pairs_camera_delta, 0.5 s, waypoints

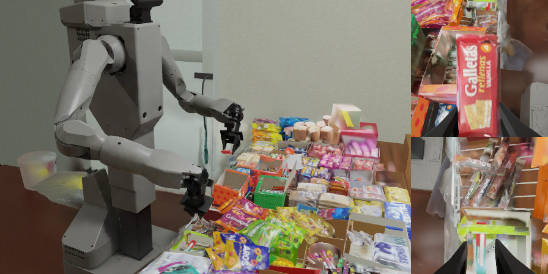R -29 282 1525, 1 70 72, 92 28 -28, 28. L 102 65 1890, -20 83 -51, -97 -9 24, 38. Base. Camera 933, 0 -94 -34

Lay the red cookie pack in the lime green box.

R: position x=+26 y=-87 z=+30 rotation rx=+26.9 ry=+6.5 rz=-11.8 grip=+25 | L: position x=-14 y=+4 z=-76 rotation rx=-29.1 ry=-1.0 rz=+9.8 grip=-4 | base forward=+0 left=+0 turn_left=+0.0
